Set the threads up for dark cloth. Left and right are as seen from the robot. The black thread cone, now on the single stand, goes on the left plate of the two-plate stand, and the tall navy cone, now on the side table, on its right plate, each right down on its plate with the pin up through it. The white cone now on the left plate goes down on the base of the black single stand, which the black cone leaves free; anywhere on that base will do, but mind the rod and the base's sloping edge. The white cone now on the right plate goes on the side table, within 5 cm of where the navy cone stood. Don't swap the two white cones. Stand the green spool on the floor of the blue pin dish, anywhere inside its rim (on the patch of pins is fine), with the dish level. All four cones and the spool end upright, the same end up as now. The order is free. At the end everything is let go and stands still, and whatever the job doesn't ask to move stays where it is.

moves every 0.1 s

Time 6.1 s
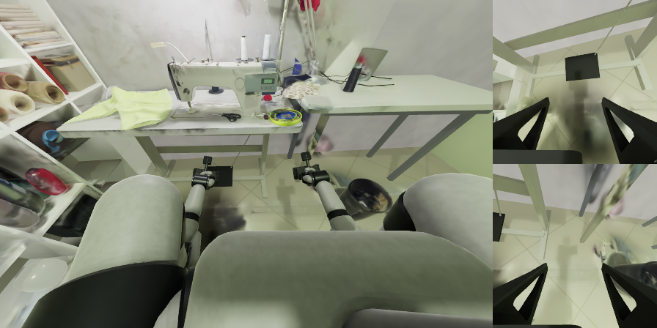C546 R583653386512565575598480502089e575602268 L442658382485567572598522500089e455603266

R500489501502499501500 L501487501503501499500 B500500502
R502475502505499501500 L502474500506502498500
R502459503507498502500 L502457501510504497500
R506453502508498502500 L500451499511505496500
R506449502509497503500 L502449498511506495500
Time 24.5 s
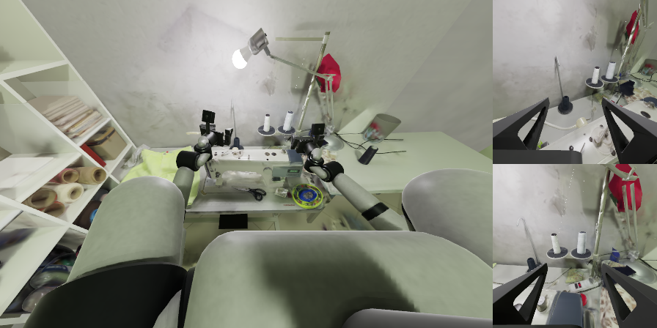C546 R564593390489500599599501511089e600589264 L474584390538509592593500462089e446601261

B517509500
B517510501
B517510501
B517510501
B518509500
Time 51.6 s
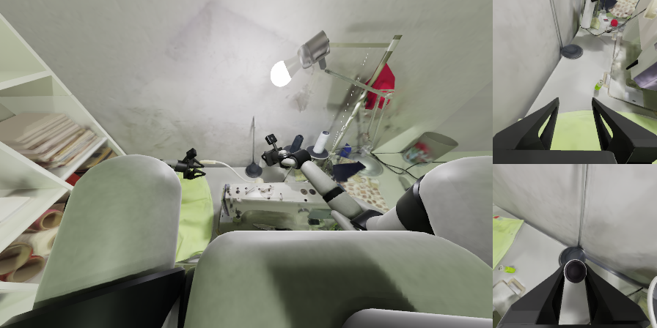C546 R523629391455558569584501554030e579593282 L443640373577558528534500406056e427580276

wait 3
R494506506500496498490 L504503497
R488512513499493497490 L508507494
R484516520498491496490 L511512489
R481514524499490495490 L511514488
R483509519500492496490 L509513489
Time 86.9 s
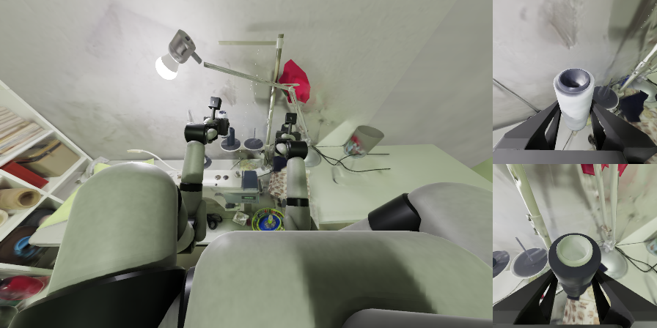C545 R541600397511539591599500489050e537606276 L468587402524539589596501473045e455599283

R491498501 L487503494
R494498501 L490502495
R496499500 L492500496
R497499500e487497497 L494499497
R498498500e485496497 L494499498
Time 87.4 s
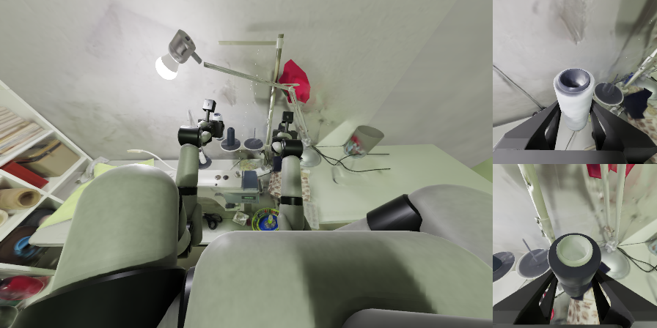C545 R538599398511539591599500488050e532604276 L463588401524539589597501474045e452600280

R496499501 L494499498501500499490
R495499501 L494499497
R497499500 L496499497
L498499499
L501498500
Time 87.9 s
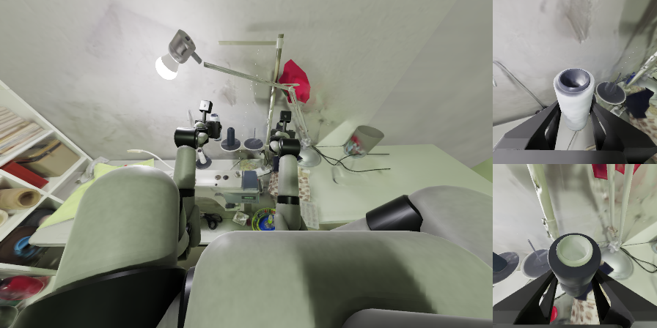C545 R535599398509540591599501490050e530603276 L460589400523539589597501475045e452601279

R502500500 L502498500
R502500500 L502498499
L502499499
hold
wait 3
R491494504502498500490
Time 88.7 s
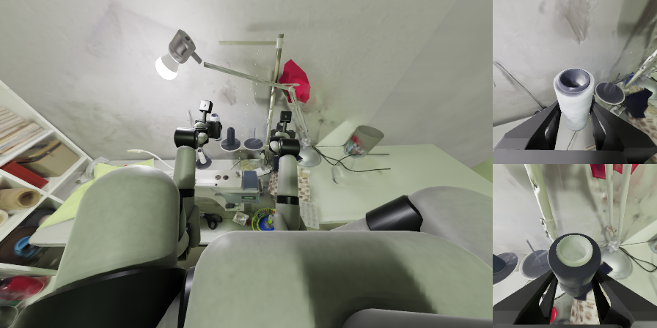C545 R536599398510539591599501489050e529603276 L461589400524538589597501474045e452601279

R480489509503496500490
R471484514503494500490
R469478516503494500490
R470475517504494500490
R469476517504494500490
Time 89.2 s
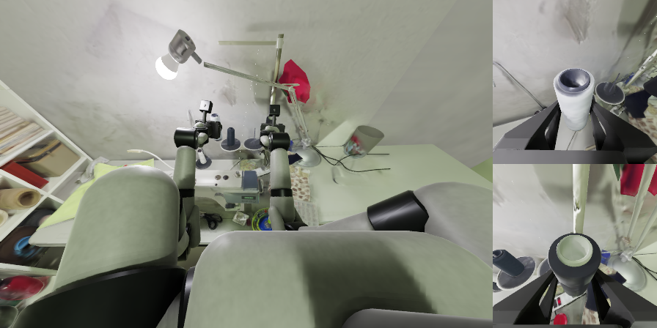C545 R522593404502536593600500498050e527600281 L461589400524538589597501474045e452601279

R469479517504494500490
R469479515504494501490
R474479520503495501490
R477481525503496501490
R484485529502498501490
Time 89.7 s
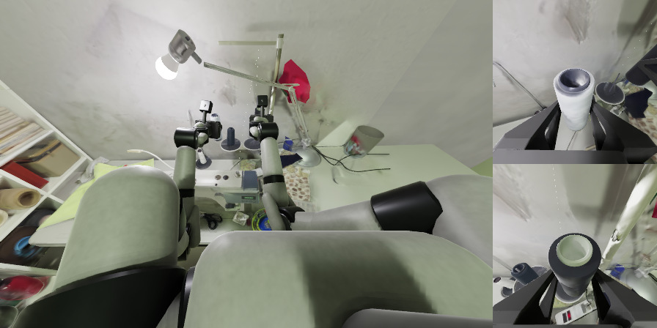C545 R509587414495532595600500505050e525593289 L461589400524538589597501474045e452601279

R489489530
R494503522498499501490
R496512513497499500490e506490512
R498525506495500500490e509497507
R501529505495500499490
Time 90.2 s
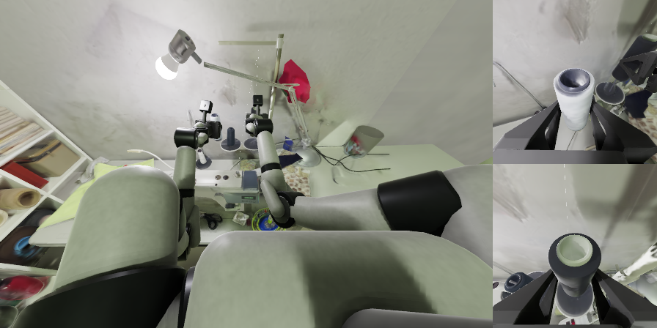C545 R506593422494536593600501506050e524586295 L461589400524538589597501474045e452601279

R503531503496500499490
R502527502497500500490
R501522502
R502522501
R502513500
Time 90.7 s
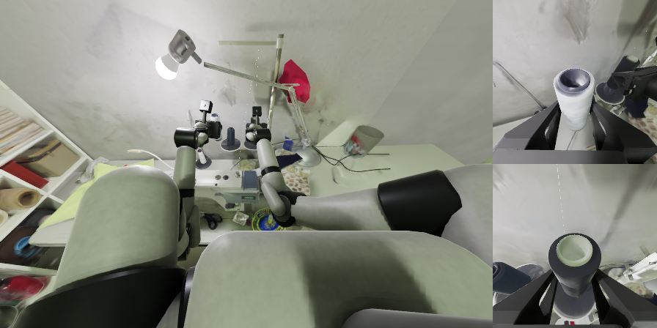C545 R506605422494539592600501506050e525587296 L461589400524538589597501474045e452601279

R502512500
R503515500e508502501
R503516500e508502501
R504511500
R503504501
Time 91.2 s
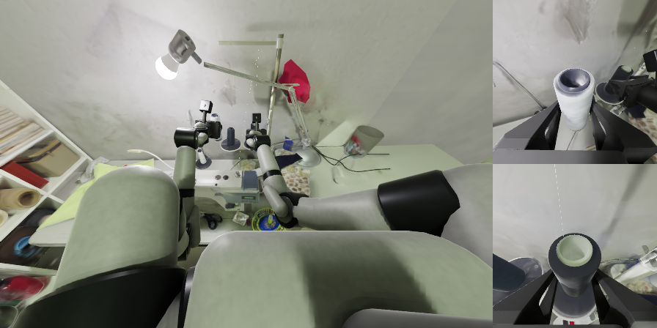C545 R506613422494541591600501506050e527588295 L461589400524538589597501474045e452601279

R502503502
R502505501
R502507501
R503506501
R503506501
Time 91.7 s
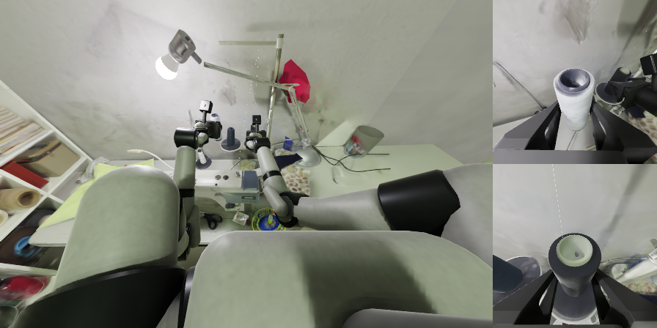C545 R506615422494540591600501506050e527588296 L461589400524538589597501474045e452601279

R503500501
R503499501
R502499501
R502499501
R503498501
R503498501
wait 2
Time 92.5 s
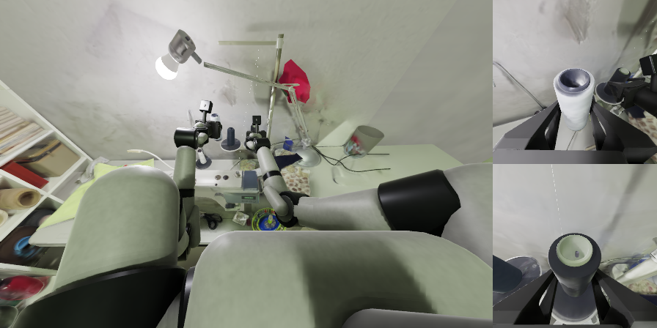C545 R506615422494540591600501506050e528588296 L461589400524538589597501474045e452601279

hold
hold
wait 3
R500499500500500500527
R500499500500500500527
R500499500500500500525
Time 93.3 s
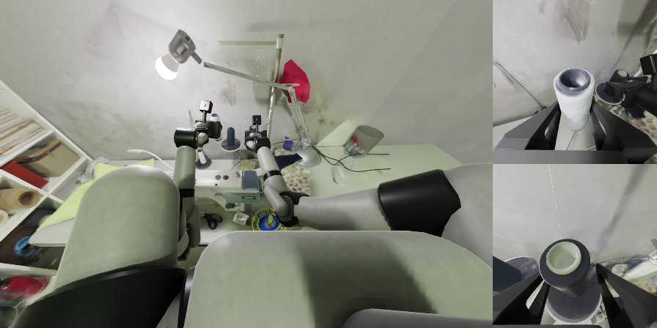C545 R506615422494540592600501506072e528588296 L461589400524538589597501474045e452601279

R499500500500500500506
hold
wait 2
R501495490
R501491480
R502486467
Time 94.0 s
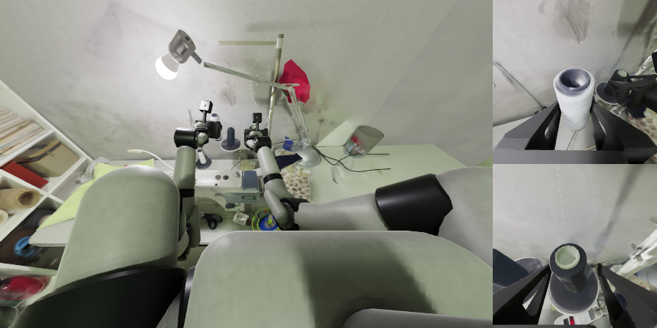C545 R506610418494538592600501506075e528592292 L461589400524538589597501474045e452601279

R506488459
R512481464
R514475472
R512475482
R506478489499499500500e495500495
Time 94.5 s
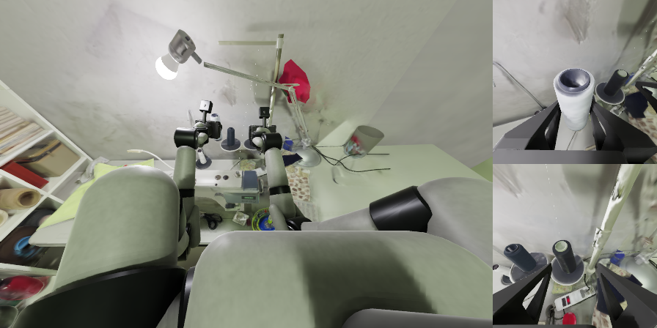C545 R513597405495539592600501505075e530599283 L461589400524538589597501474045e452601279

R502492494e493499497
R499500497
R496501498
R497500498
R497500498
R498500499
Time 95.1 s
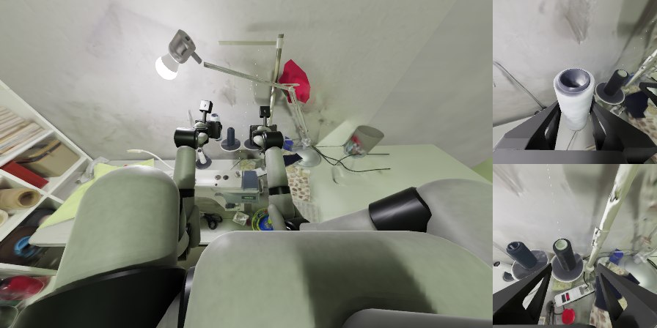C545 R513597404495541591600501505075e529599282 L461589400524538589597501474045e452601279

hold
hold
B500495500
B500490499
B500485499
B500482500
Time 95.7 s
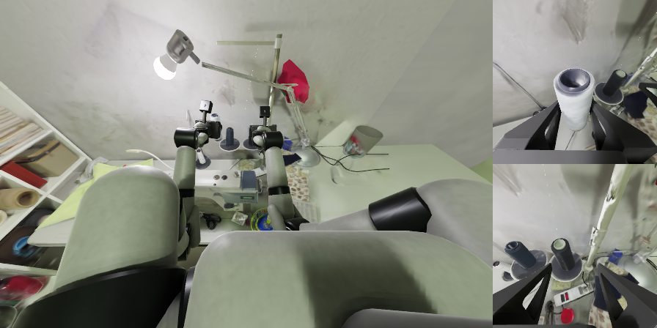C546 R518594400496541591600501505075e532596278 L466586396525538589596501473045e455598276

B500481500
B500480500
B500480499
B500480499
B500480500
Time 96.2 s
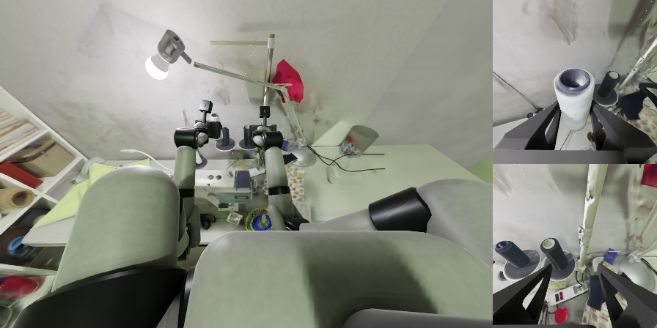C546 R516596400494541591600501506075e532598278 L464587396524538589597501474045e455600275

B500481500
B500481499
B500481499
B500481500
B501480500
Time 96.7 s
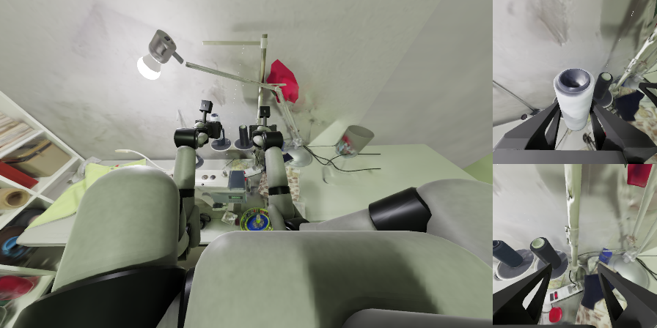C546 R519596395496541591600501504075e533599273 L467588391525538589596501472045e455601271

B501480499
B501480499
B501480499
B500481500
B500481500
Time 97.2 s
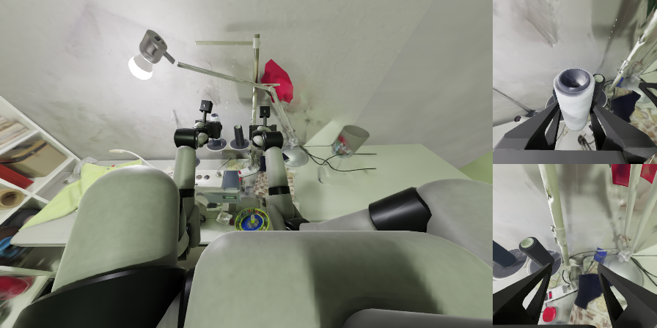C546 R515595398496541591600501504075e529597276 L463587395525538589596501473045e452599275

B500481499
B501481499
B501481500
B501480500
B501480499
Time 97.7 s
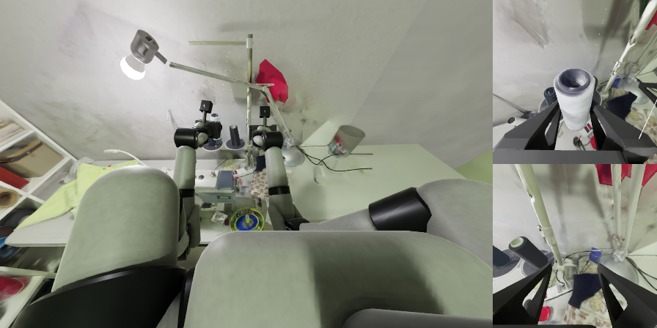C545 R516592403495541591600501505075e531594281 L464584399525538589596501473045e454596279

B500480500
B500480500
B500481499
B500481499
B501486499
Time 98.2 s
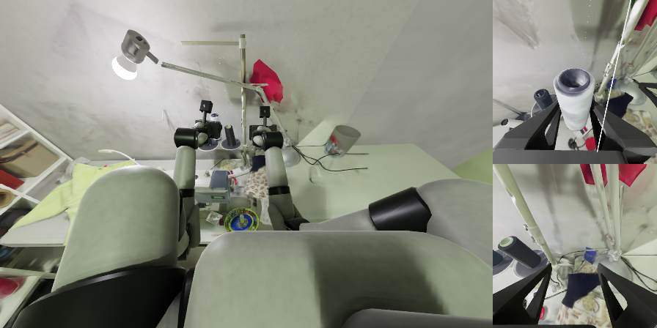C545 R516594402495541591600501505075e531596280 L464585398524538589596501474045e454598277

B501491500
hold
hold
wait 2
R508500498 L513503497500503500490
R517501497499500500500 L525508493500505500490
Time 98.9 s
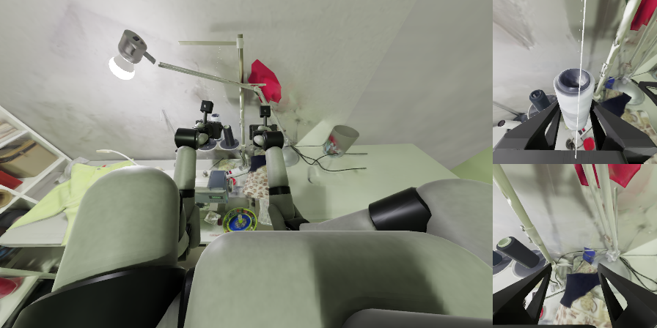C545 R517593401494540591600501506075e532596280 L466586397526538589596501472045e454598277

R524503496498501500500 L534512490500507500490
R526506496497502499500 L533513490500507500490
R524502496498502499500 L533512491500507500490
R517501498 L522507494500504500490
R518500498499501500500 L521507494501504501490
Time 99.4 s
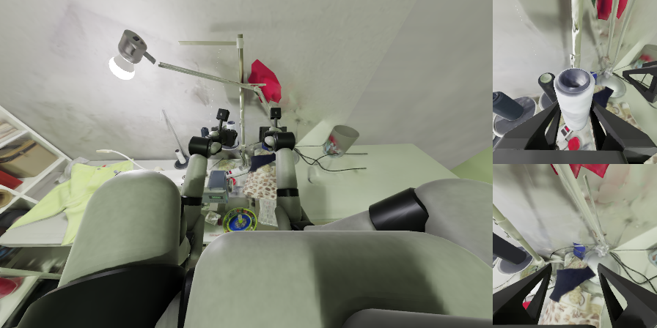C545 R528595400497544590600501503075e535598279 L483592393537538585592499460045e456600273

R522500497498501500500 L526509493501504501490
R529499496 L534512490501506501490
R519499498 L521509494500503501490
R519500498499501500500e504501499 L520508494501503501490
R521500497499502500500e504501499 L525511493501503501490
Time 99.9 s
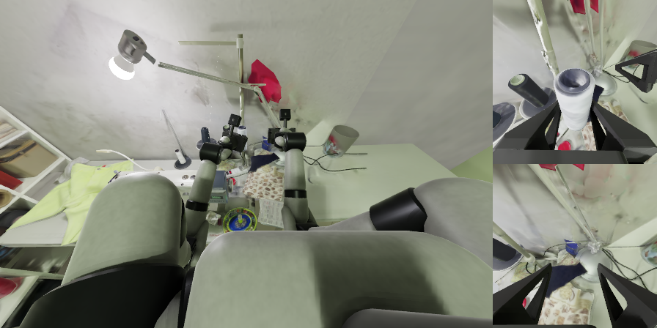C545 R538596398498547589600501501075e539600279 L496596389544537582588500452045e457602271

R529499496500504500500 L533515491500505500490
R519500497 L520512494e499499498
R520501497499502500500 L520511495500502500490e500499499
R522501496 L527512493500504500490
R528501496500503500500 L533514492500505500490
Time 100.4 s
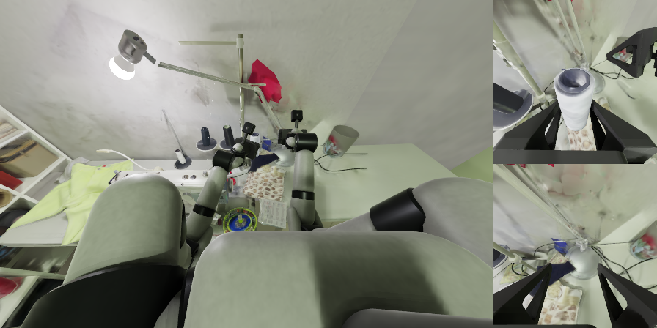C545 R551597396503548588600501496075e542601278 L511603385551537577583500445045e458603269

R519499498 L520510496
R517499498501501500500 L522509496501502501490
R522499497501502500500 L527510495501503501490
R528500496501503500500 L534513492500504500490
R518499497 L522508496
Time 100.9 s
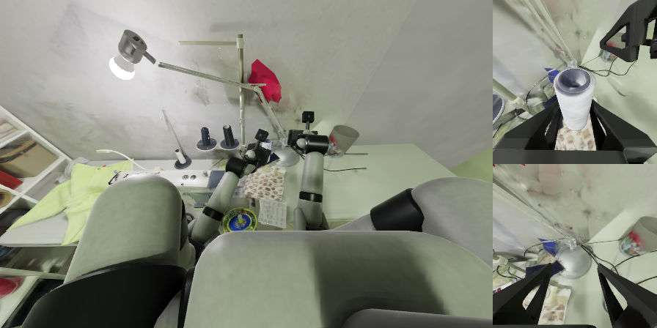C545 R562598395507547588600500492075e545602277 L524609381556537574580500440045e462603269

R517499497501502500500 L523507497501502500490
R521499497501503500500 L528509496501502500490
R527500496501503500500 L535513493500503500490
R519499498e511501498 L524506497
R518499498501502500500 L523506498501502500490
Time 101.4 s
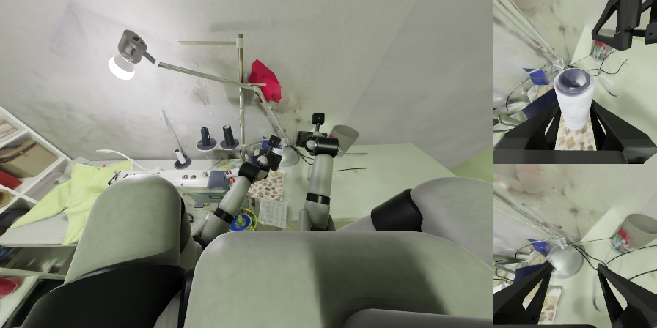C545 R572599393510547588599501488075e548603276 L538614378560537571577500436045e467604270

R523499497501503499500 L528507497501502501490
R528497497502504499500 L537511494501504501490
R518496499 L525504497
R517496499502501500500 L523503499501501500490
R522496498502502500500 L529505498501501500490
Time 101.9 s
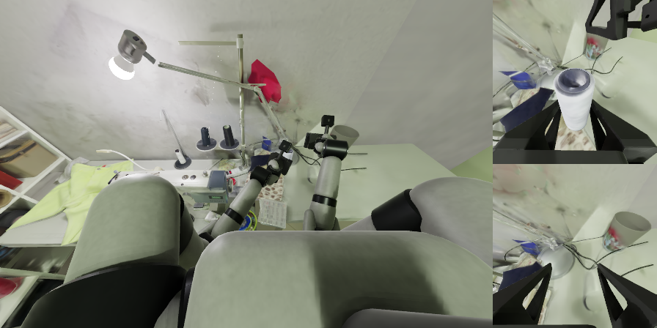C545 R583600391515546587599501483075e551603276 L551619376563537568573501432045e472603272

R528496497502504499500 L539508495501503500490
R517495499 L526504498
R517496500502501500500e511499500 L525503499501502500490
R522497499502502500500 L530504498502502500490
R529496497501504499500 L538507495501503500490
